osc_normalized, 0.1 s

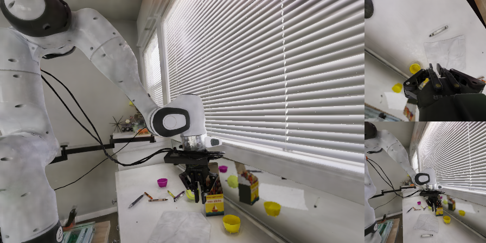R 464 20 125, 4 -2 -100, -75 66 -4, 21. Camera 280 -531 420, 25 97 -6, 96 -25 -8

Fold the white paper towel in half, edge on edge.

[0.005, -0.009, -0.070, 0.005, 0.011, 0.048, 0.50]
